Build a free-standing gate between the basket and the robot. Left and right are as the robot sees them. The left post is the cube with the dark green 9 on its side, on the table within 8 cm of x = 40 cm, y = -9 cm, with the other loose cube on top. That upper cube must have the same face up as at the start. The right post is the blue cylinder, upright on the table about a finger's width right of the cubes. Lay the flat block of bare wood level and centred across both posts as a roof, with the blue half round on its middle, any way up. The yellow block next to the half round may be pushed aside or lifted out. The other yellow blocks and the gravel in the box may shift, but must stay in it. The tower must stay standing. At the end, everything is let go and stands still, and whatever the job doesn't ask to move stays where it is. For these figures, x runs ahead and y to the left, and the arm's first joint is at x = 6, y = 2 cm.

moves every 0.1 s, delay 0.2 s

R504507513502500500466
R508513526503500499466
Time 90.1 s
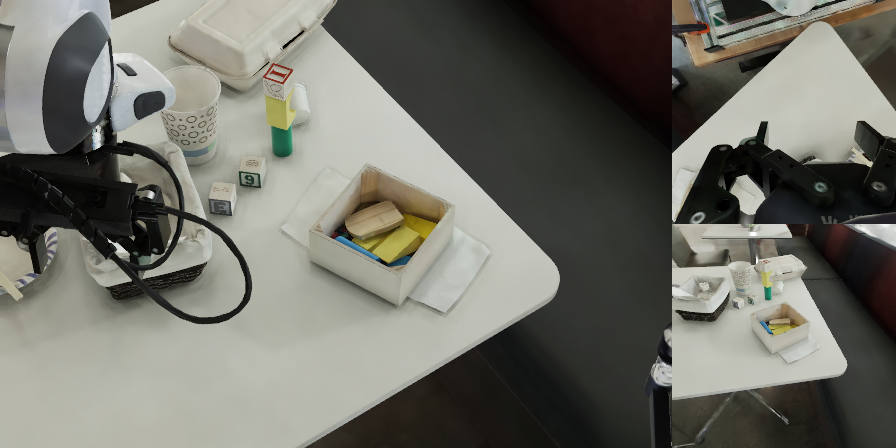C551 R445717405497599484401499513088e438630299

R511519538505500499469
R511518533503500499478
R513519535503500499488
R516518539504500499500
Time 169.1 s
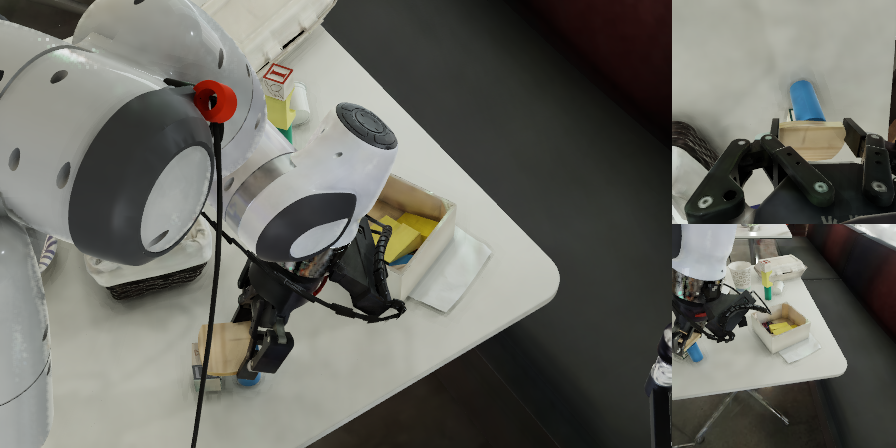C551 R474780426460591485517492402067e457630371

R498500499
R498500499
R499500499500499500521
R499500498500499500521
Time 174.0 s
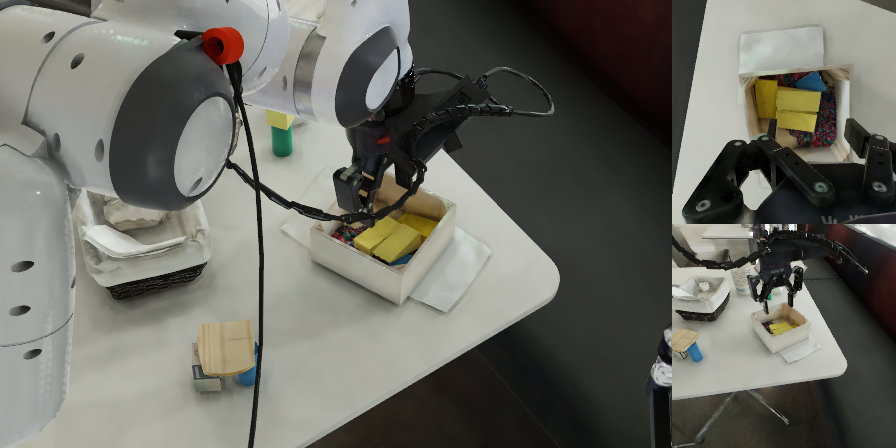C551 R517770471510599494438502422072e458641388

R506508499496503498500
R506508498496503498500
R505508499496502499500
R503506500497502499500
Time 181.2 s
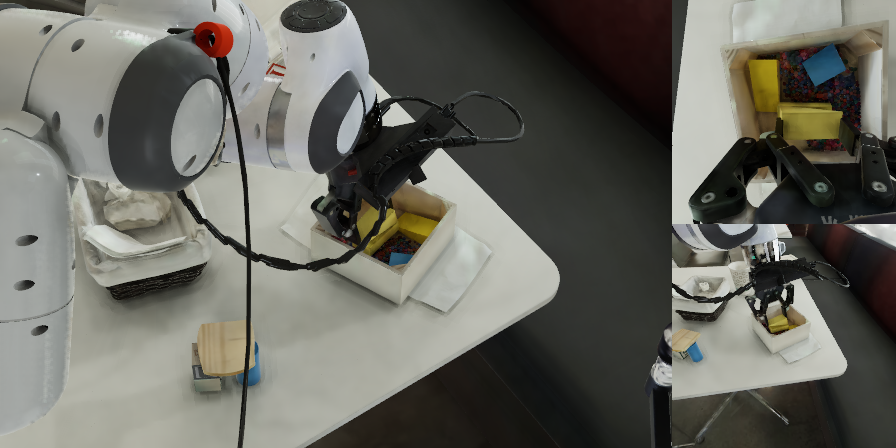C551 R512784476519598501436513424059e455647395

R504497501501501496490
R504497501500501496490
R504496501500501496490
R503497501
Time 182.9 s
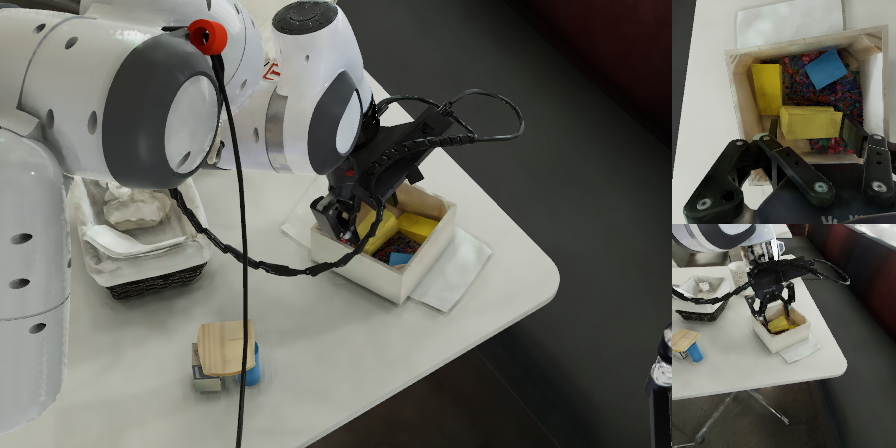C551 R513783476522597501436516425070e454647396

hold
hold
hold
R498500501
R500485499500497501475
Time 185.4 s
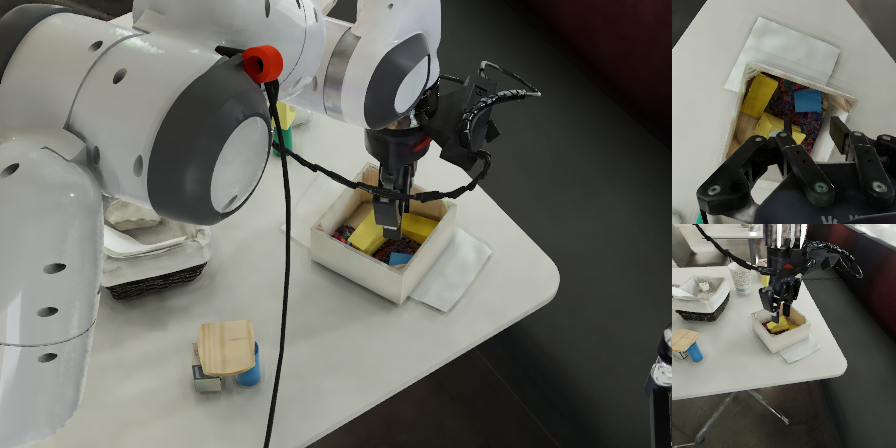C551 R520773468503599487475488404045e464645389

hold
hold
hold
hold
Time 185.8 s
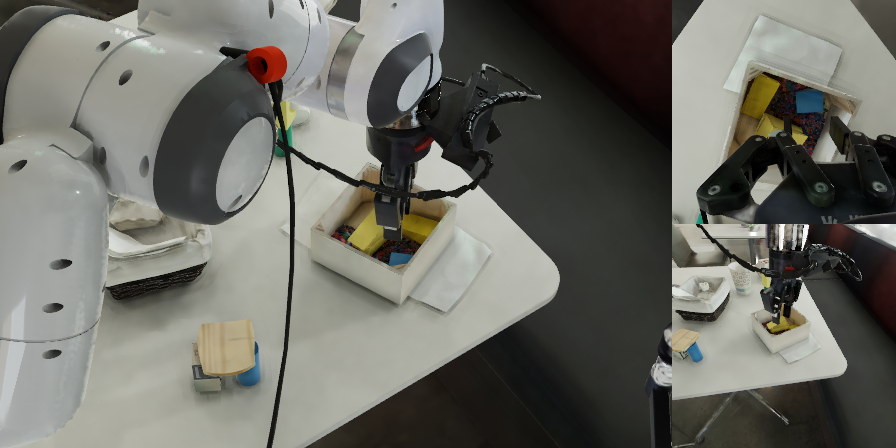C551 R520774468502599487475487404045e465646390

hold
R499510496499497503500
R498520493498495505500
R499524492498494506500
R500526494498496504500
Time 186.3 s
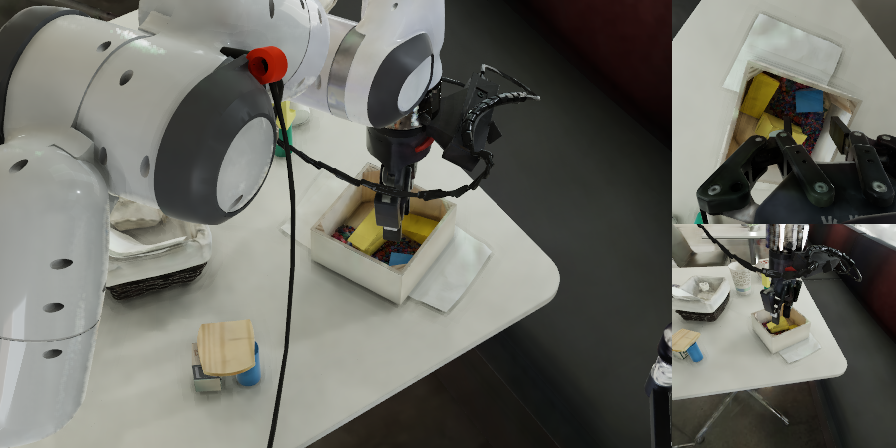C551 R519775467500599486477486404045e465647391

R500523497499498502500
R500519499
R500515502
R501512503
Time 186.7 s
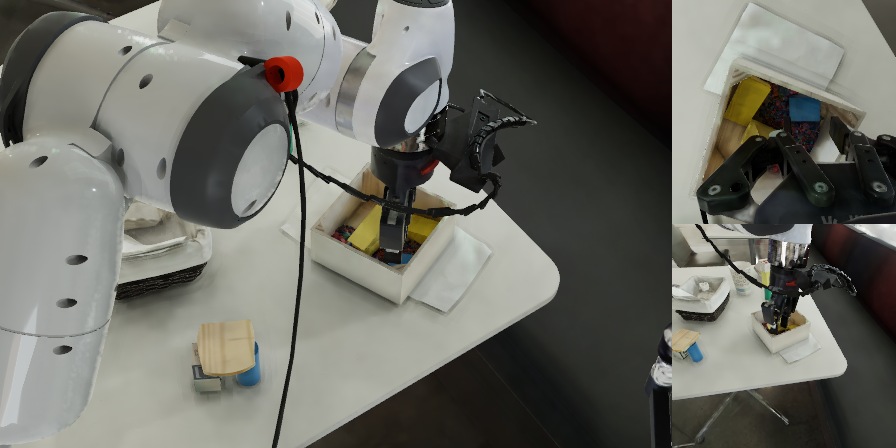C551 R519782464497598483481482403045e467649393

R501511504
R502512504503499499500
R502513503503499499500
R502512503503500499500
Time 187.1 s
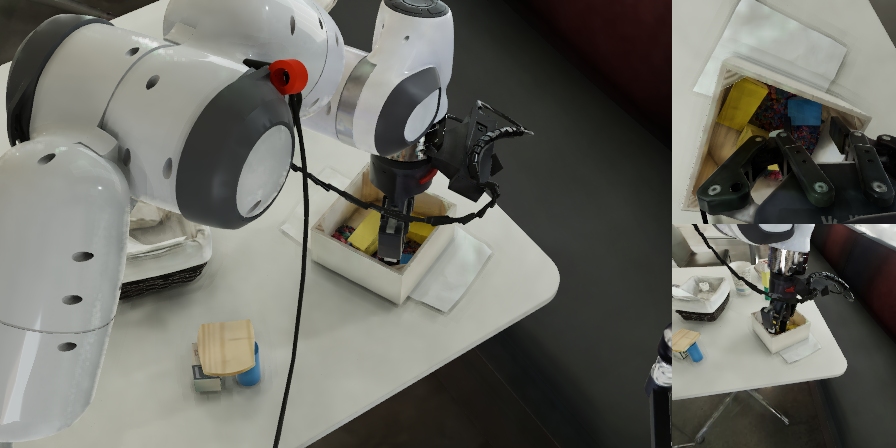C551 R519785464496598482481481404045e468651394

R502510503
R501507503
R501504504
R501504504
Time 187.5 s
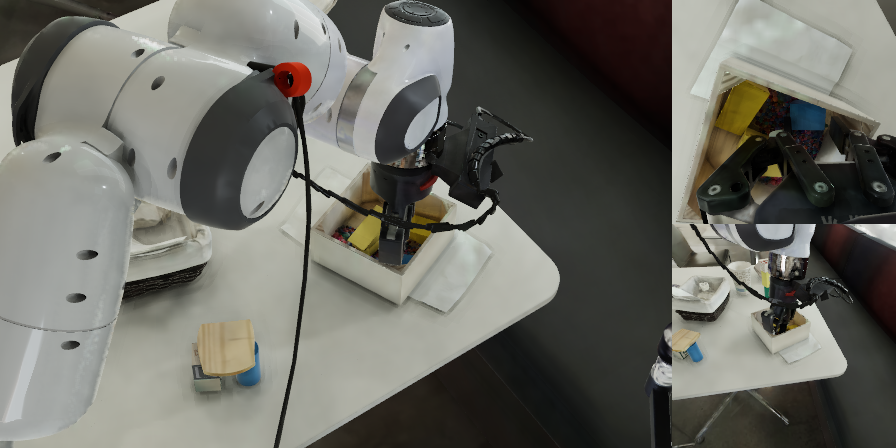C551 R519787463496598482481482403045e468652394

R501504504
R501504504
R500503502
R500502500
R499502499
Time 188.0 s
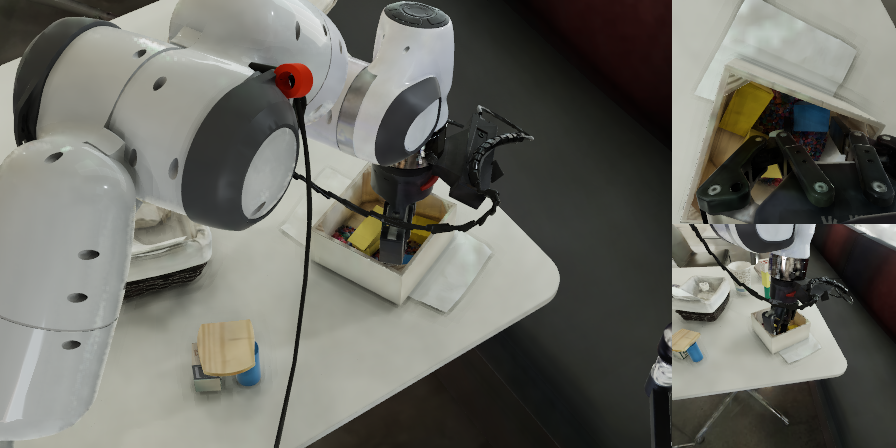C551 R520788464497599484481483403045e469652394

R499501498
R498501498
R498501497
R498501497
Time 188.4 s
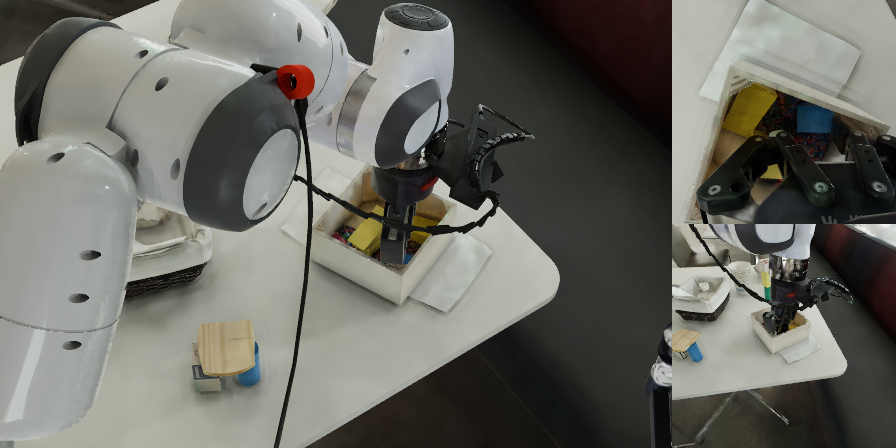C551 R520788465497599485481485403045e469652394

R498500497
R498500497
R498500497
R498500497499500500460
R498500497499500500460
R498501497499500500460
R499504500499500500468
R500505501499499500476
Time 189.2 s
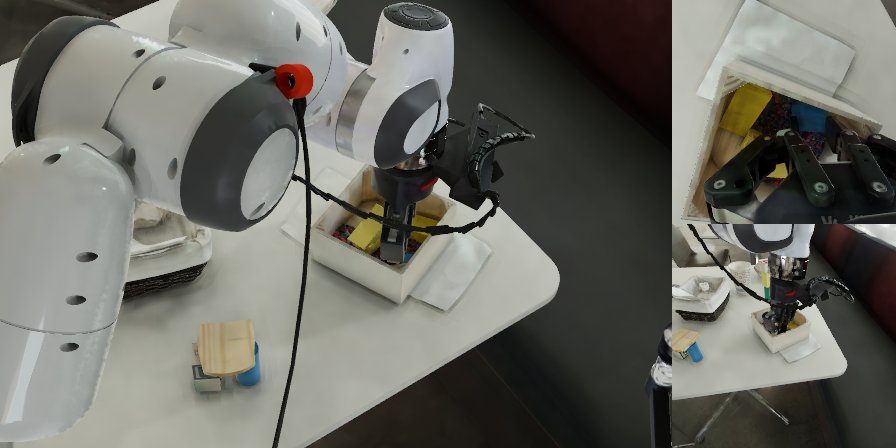C551 R520787464497599485481485403024e468651393

R499508501499499500485
R499509501499499500487
R499509501499499500487
R499509501499499500487
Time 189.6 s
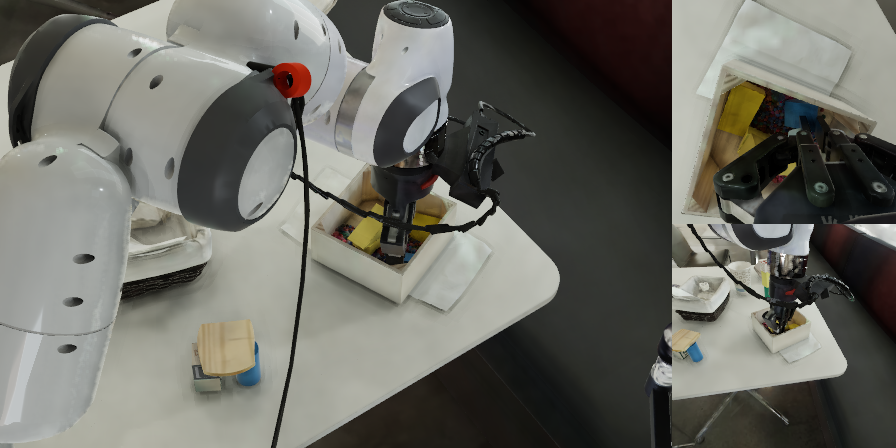C551 R520786464497599486481485403013e468650393

R499509501
R499509501
R499509501
R499509501
R499500502
R498492503
R499469505
R499447506498499500489
R492440500499505500495
R485438494500510500500
R474452484501517499500
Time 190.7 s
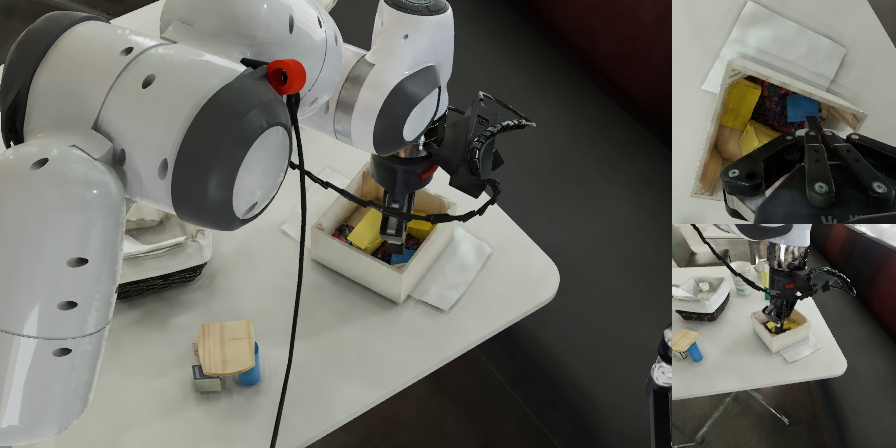C551 R519778465497599486481485403000e466647390

R464467474502522499500
R468479475501518499500
R468485474502519498500
R468486474504522497500
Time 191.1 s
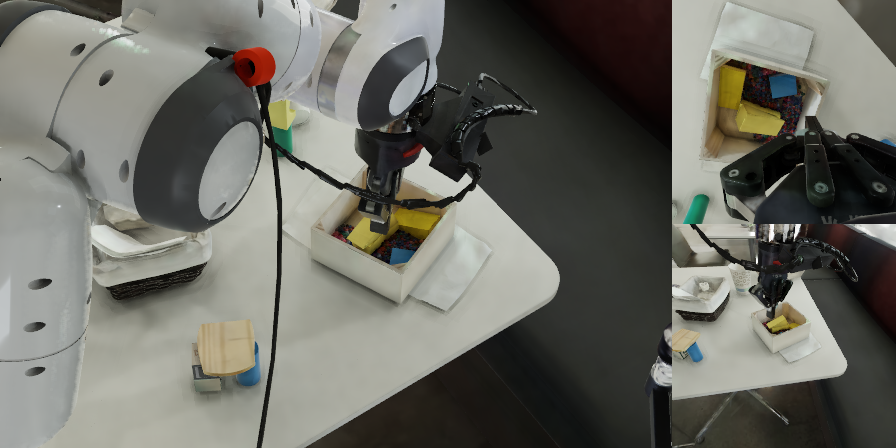C551 R511768460494599487466486407000e462639383

R475486480504519497500
R472484478504520496500
R470483478504522496500
R475484483504519496500
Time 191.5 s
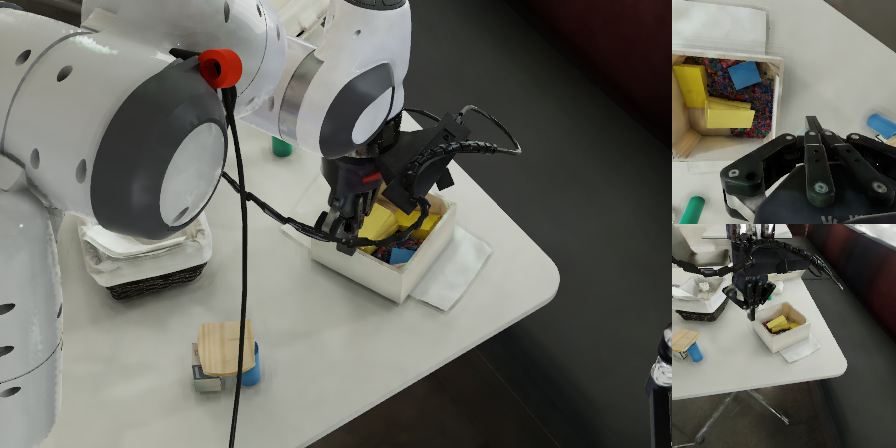C551 R503768453494599490449488415000e457633376

R472483481504520496500
R470483479504522496500
R477484484504519496500
R474483482504520496500
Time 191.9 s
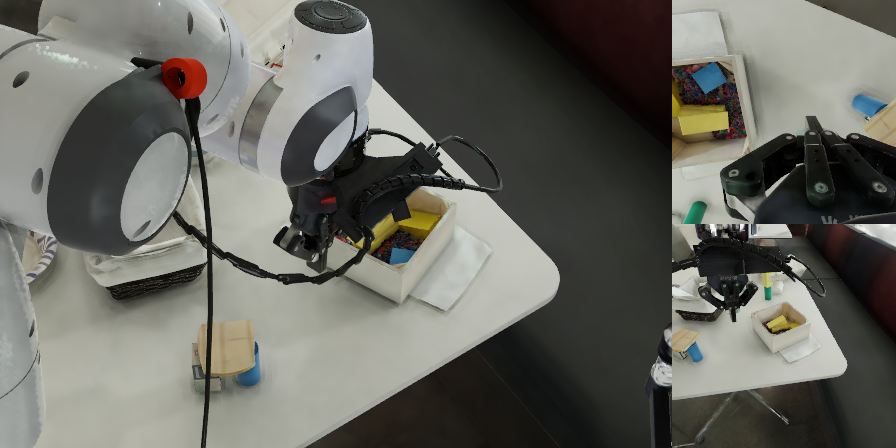C551 R495767447495600493435491424000e452628370

R473482480504521495500
R479483484504518496500
R476483482503519495500
R475483480503520494500
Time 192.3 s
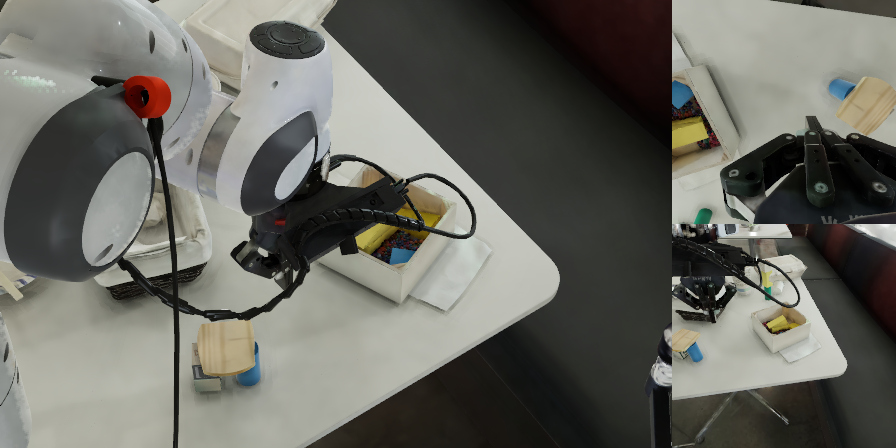C551 R484766439496600496420494440000e448624361

R479484485503517494500
R479484486503517494500
R481485489503517494500
R484486490503517494500
